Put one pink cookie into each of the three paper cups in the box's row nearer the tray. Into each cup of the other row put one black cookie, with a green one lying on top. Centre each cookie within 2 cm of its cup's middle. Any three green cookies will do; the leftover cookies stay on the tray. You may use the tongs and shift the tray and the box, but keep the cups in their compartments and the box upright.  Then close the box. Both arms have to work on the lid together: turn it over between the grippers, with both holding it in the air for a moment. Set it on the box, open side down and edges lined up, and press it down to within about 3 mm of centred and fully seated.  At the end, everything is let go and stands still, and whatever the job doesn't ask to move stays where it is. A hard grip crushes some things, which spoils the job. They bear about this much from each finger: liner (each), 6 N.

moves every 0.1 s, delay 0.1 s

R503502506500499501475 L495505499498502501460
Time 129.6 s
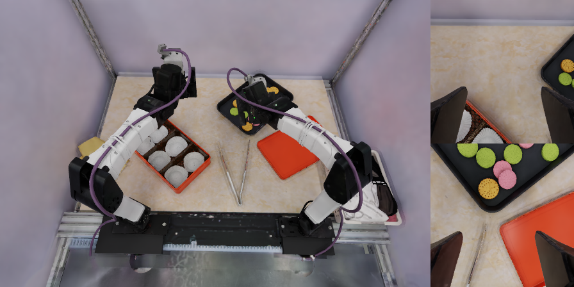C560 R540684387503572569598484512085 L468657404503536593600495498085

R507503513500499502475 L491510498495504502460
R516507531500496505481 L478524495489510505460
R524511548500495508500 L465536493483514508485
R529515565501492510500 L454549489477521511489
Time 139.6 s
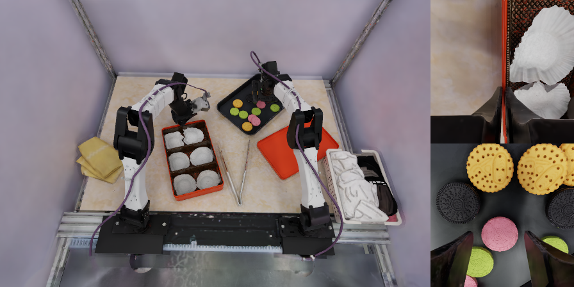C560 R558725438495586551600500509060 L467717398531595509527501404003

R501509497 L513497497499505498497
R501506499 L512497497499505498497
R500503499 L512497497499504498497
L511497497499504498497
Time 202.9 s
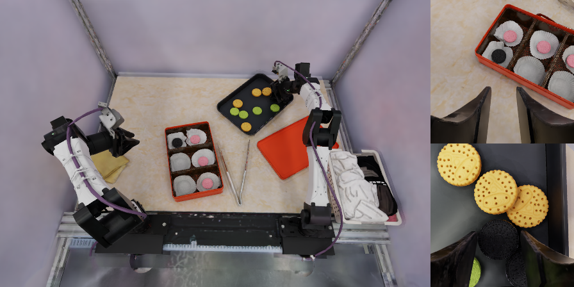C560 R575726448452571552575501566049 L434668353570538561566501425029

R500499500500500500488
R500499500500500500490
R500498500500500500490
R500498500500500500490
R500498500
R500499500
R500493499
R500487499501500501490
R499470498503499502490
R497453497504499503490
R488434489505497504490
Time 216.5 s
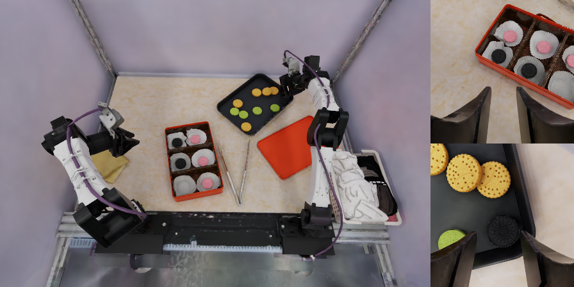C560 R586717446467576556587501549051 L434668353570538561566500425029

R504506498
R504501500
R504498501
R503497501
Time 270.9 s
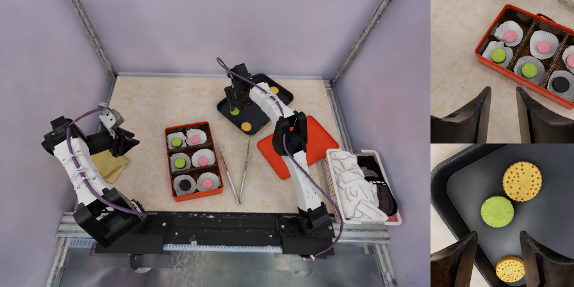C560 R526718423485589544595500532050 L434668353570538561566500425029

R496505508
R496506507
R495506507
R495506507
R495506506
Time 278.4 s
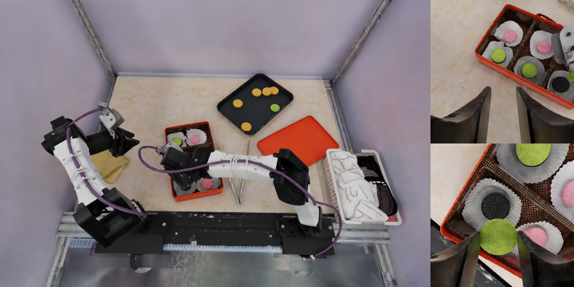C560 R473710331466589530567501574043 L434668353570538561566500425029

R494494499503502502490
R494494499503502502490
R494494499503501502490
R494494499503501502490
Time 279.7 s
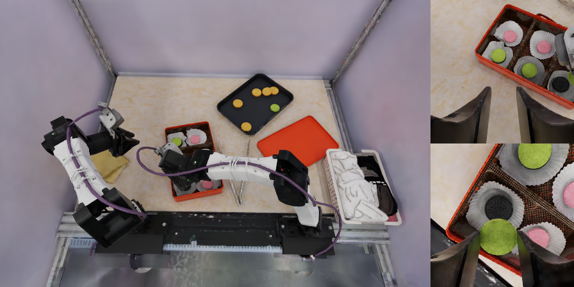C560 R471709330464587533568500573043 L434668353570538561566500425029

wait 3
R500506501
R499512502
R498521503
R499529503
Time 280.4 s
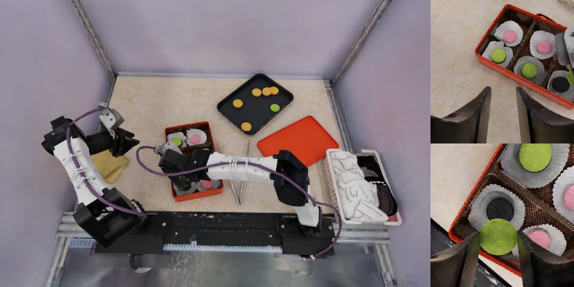C560 R470708331462586534569502573043 L434668353570538561566500425029

R501535502
R505534500499499496490
R506531500499499496490
R506526500499499497490
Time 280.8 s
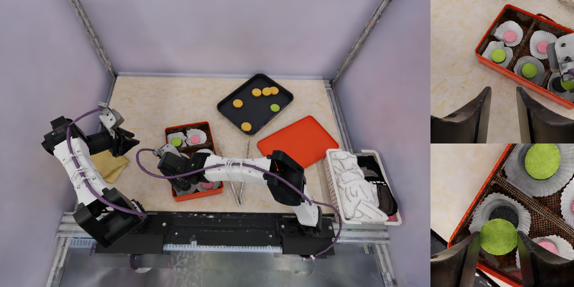C560 R468715331462586534569502573043 L434668353570538561566500425029

R506524501
R507523501499499497490
R508524501499499496490
R508524500499499496490
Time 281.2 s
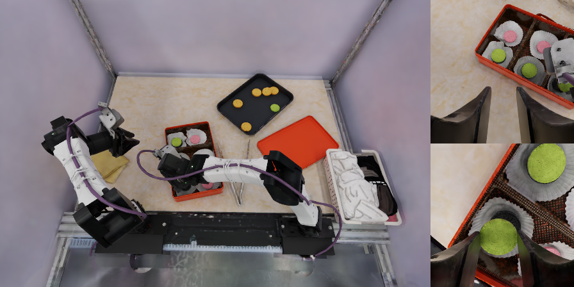C560 R467717331461586534569502573043 L434668353570538561566500425029

R509523500499499496490
R510523499499499495490
R510520499499499495490
R510518499499499496490
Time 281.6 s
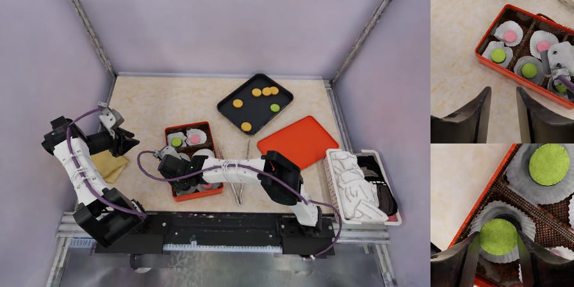C560 R467719332461586534569502573043 L434668353570538561566500425029

R510516499499499496490
R510515500499499496490
R511515499499499496490
R511515499499499496490
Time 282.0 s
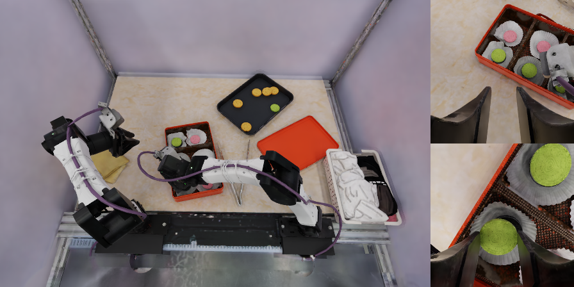C560 R467720332461586534569502573043 L434668353570538561566500425029

R510513499499499496490
R506508500499499497490
R502503500
hold
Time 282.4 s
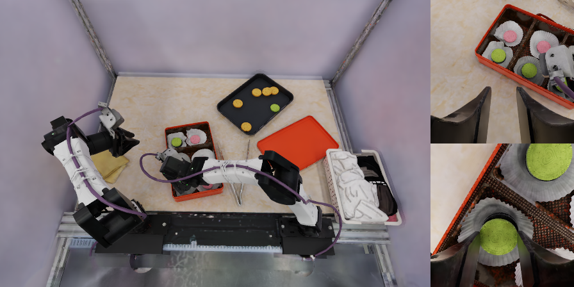C560 R469723332464587534569500573043 L434668353570538561566500425029

hold
hold
hold
hold
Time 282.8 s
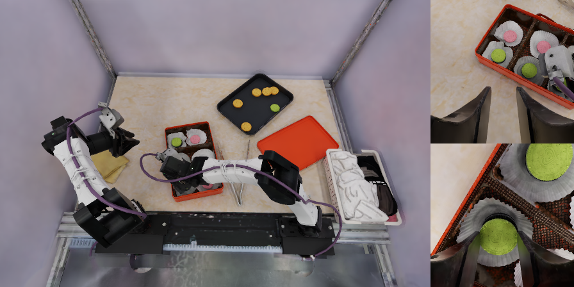C560 R469723332464587533568500573043 L434668353570538561566500425029

hold
R500500499500500500514
R500500499500500500507
R500500499500500500505
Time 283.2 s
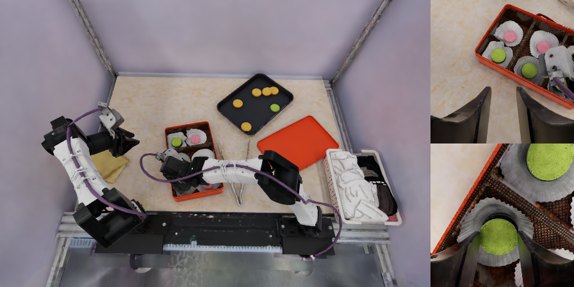C560 R469723332464587533568501573048 L434668353570538561566500425029

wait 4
R501498500
R501497500
R502483499
R504470497
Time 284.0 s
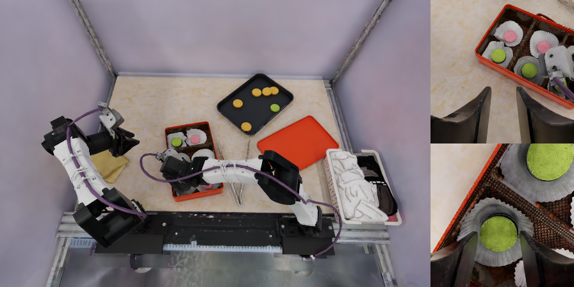C560 R469723332464587533568500573050 L434668353570538561566500425029

R510451499500503500500
R512432503500506502500
R525426515499514505500
R539428526499522507500
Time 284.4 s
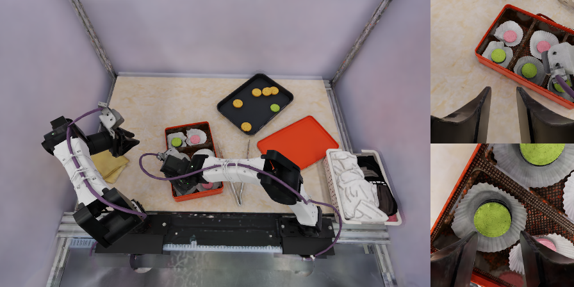C560 R474716330469590531569499572050 L434668353570538561566500425029

R559448539497531506500
R574470548495538503500
R584489549493541500500
R583495547493542500500
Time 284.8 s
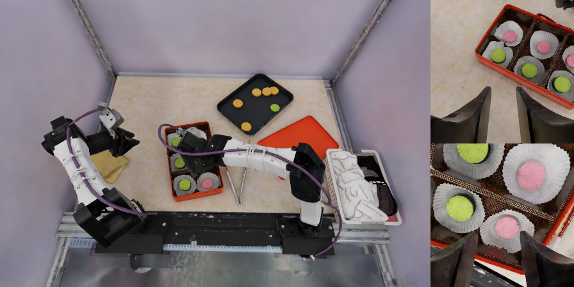C560 R492706345477590536589505546050 L434668353570538561566500425029

R580493545494542501500
R577489544495542503500
R576487545496542503500
R577489544495541503500
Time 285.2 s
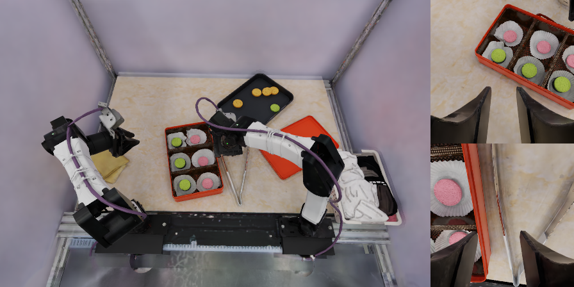C560 R514707359491593536599505510050 L434668353570538561566500425029

R577491541494540503500
R576492539493540503500
R574491539493540503500
R571491541494539503500
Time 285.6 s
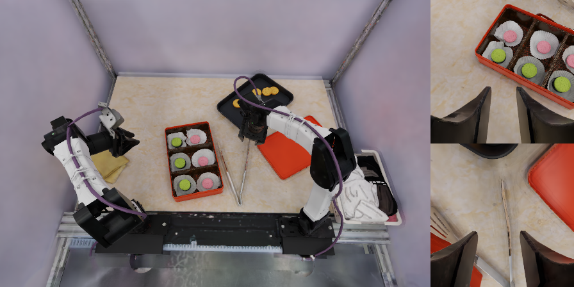C560 R543707376506595529592506462050 L434668353570538561566500425029

R569494545493539502500
R570499542492539502500
R568504540491536501500
R567507537491533501500
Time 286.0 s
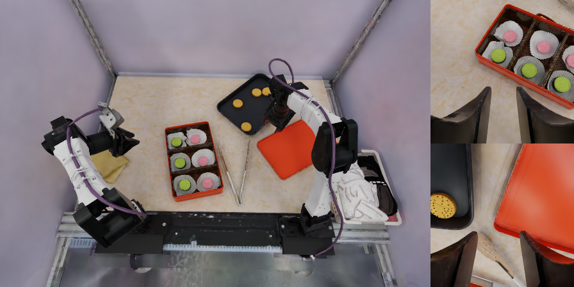C560 R567708392515597520569505428050 L434668353570538561566500425029

R560514532493525501500
R553520526494518501500
R536518514495510501500
R521512510497505501500
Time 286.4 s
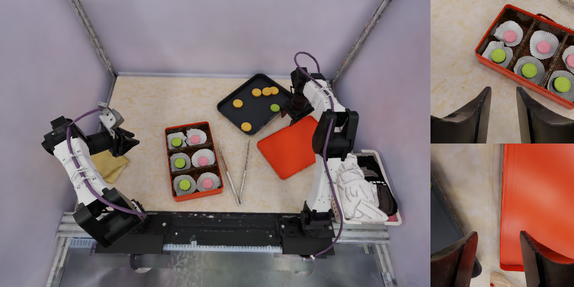C560 R586716403518598510550500413050 L434668353570538561566500425029

R509503506
R502497505
R501494504
R500494503
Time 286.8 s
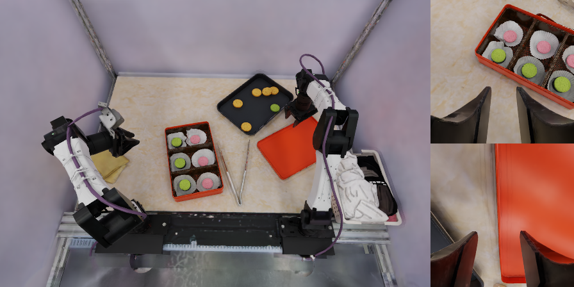C560 R589718404517598509548499412050 L434668353570538561566500425029

R500495502
R500495501
R500496500
R500497498
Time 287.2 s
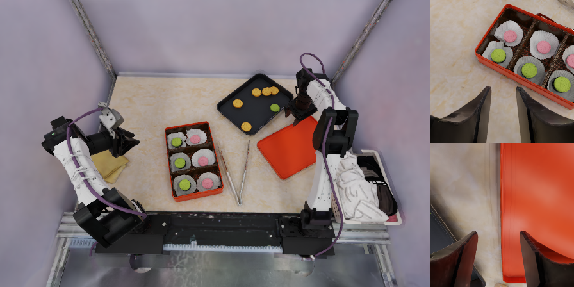C560 R589717405517598510549500413050 L434668353570538561566500425029

R500498498
hold
hold
hold
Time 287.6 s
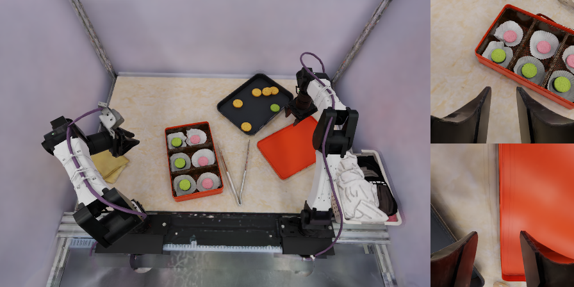C560 R589717405517598509549500413050 L434668353570538561566500425029

hold
R500504500500500500480
R500507500500499500480
R500514500500499500486
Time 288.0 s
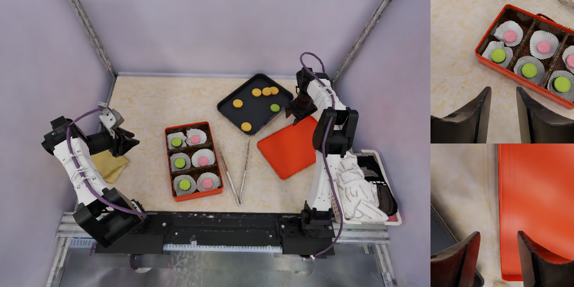C560 R589717405517598509549499413031 L434668353570538561566500425029

R500520500
R500525500
R500524499500499500500
R500521501
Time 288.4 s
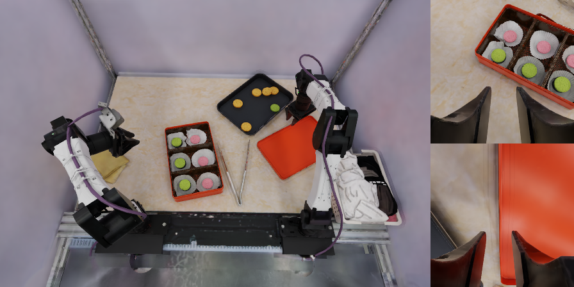C560 R589720405517598509550499413030 L434668353570538561566500425029

R500518501
R501517502
R501516500
R501517499
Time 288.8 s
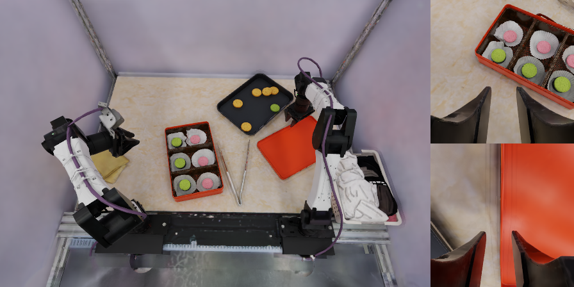C560 R588723405517598510551500414030 L434668353570538561566500425029

R501517498500499500500
R501516498
R501515498
R501512499
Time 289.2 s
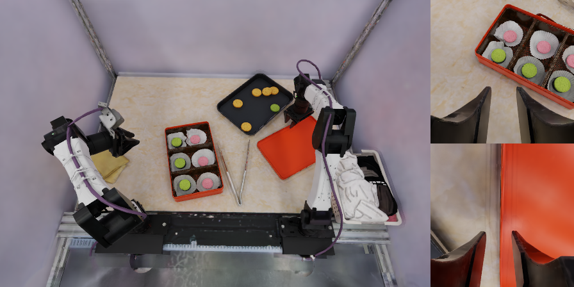C560 R588725405517598510551500414030 L434668353570538561566500425029

R501510499
R501510498
R501510497
R501510497
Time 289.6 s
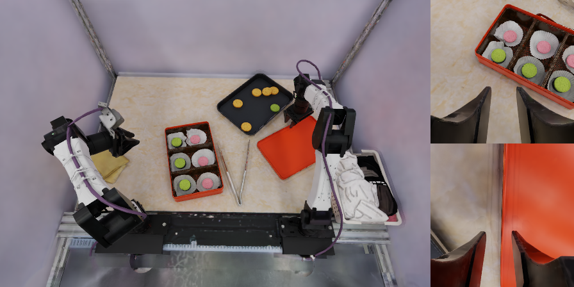C560 R588725405517598511552501414030 L434668353570538561566500425029

R501509498
R501505500
R501502501
hold
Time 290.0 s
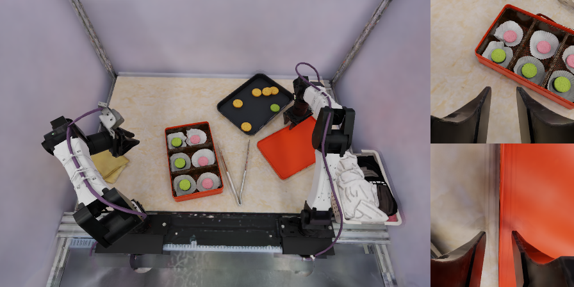C560 R589728405517598510551500414030 L434668353570538561566500425029

hold
hold
hold
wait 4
R499499499500500500469 L500500500500500500518
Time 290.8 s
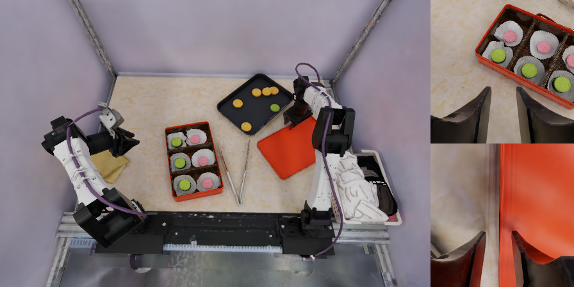C560 R589728405517598510551500414030 L434668353570538561566500425029

R500499499500500500469 L500500500500500500518
R499499500500500500481 L500500500500500500514
hold
hold
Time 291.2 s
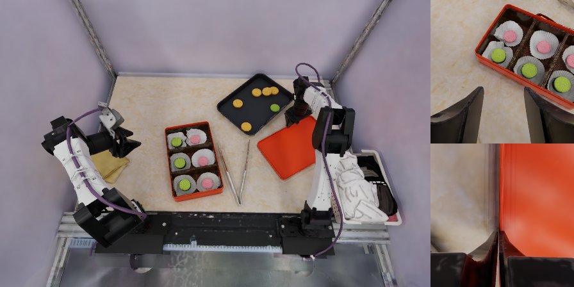C560 R589728405517598510551500414002 L434668353570538561566500425046

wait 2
L501500500497499497500
L502500500494498495500
R500497501 L505500499486495489500
R500496501 L508500499480494483500
R498487506 L511499498472491477500
R496478510 L513498499467490474500
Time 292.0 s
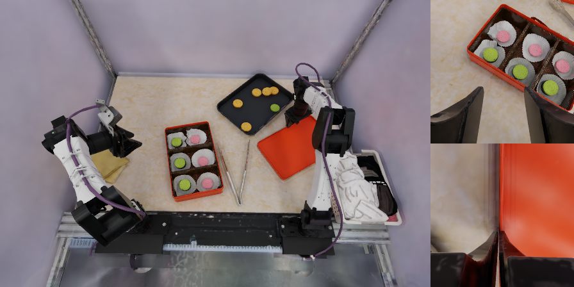C560 R589728405517598510551500414002 L435669353571538560569485429047

R491461516 L514495498464488472500
R487449518501500499498 L515494498462488471500
R477440508500498499498 L515492498460487471500
R467436496499497498498 L515491499459488471500
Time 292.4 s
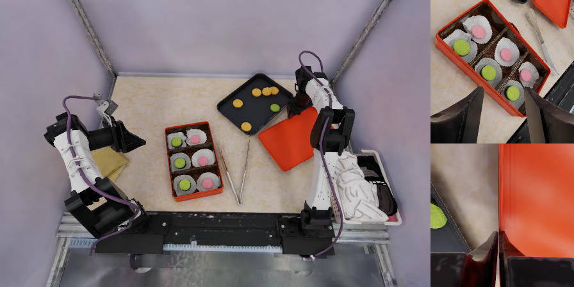C560 R588717412517597515551505414002 L438669353575538555566446448047

R456436480500495496498 L515489501458487472500
R451437472503493494498 L514488502458487473500
R446442465509490490498 L514487503457487474500
R444432465518488488498 L513487505457488475500
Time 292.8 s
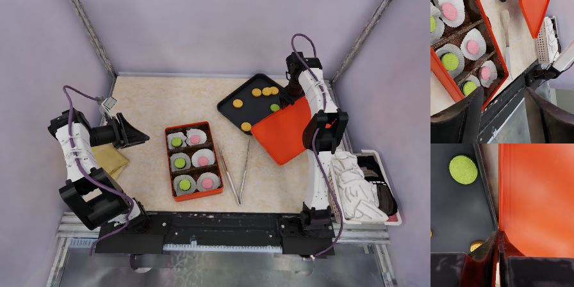C560 R574702411517597519558506419002 L442668353579538549552416482047

R443424468527486487498 L511487507456488475500
R442421478534485488498 L511488508456488476500
R442428485537485488498 L510488509455487477500
R443435487537485488498 L510488511455487478500
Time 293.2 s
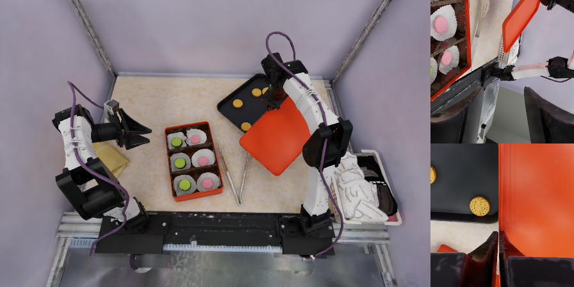C560 R551682396521588542576513436002 L446666355583538541528408529047

R442439488536485487498 L510488513455487479500
R442437488537485488498 L509489515454488479500
R440437488538485488498 L508491516453488480500
R440439488539485489498 L507492517453488481500
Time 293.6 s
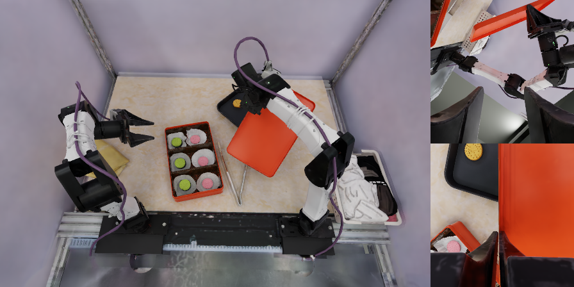C560 R531673389518574565588517456002 L448665358585538535508423563047

R436443489540485489498 L507494517452488482500
R433447490540485490498 L508495517452488482500
R430448490540486491498 L507497518453489484500
R427447490540486492498 L506499518454489485500
